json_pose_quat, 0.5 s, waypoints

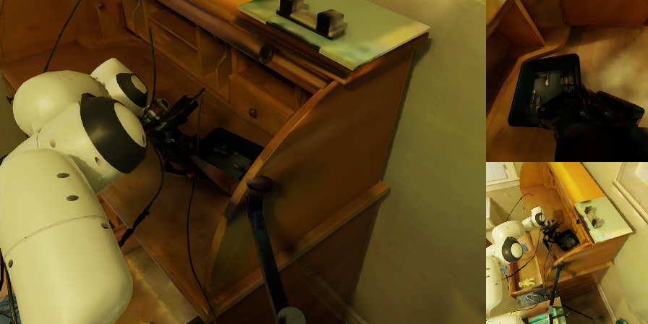R 531 -412 220, -57 -33 -75, -27 94 -21, 7. Camera -191 6 1026, 58 -45 -68, -61 -79 -1
{"arm": {"position": [0.531, -0.412, 0.220], "rotation": [0.320, 0.095, -0.931, 0.146], "gripper": 0.007}}

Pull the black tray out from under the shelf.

{"arm": {"position": [0.604, -0.291, 0.239], "rotation": [0.311, 0.179, -0.917, 0.176], "gripper": 0.000}}
